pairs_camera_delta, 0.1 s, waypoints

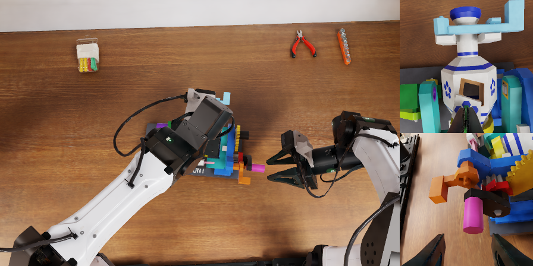R 168 85 771, -88 22 42, 8 -81 58, 40. L -1 -9 769, 11 -21 97, 99 14 -8, 3. Camera 906, 1 -36 -93

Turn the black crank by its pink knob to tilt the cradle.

R: position x=+0 y=+0 z=+0 rotation rx=-0.1 ry=-0.2 rz=+0.3 grip=+1 | L: position x=+10 y=-5 z=+8 rotation rx=+3.5 ry=-2.4 rz=-2.4 grip=-3
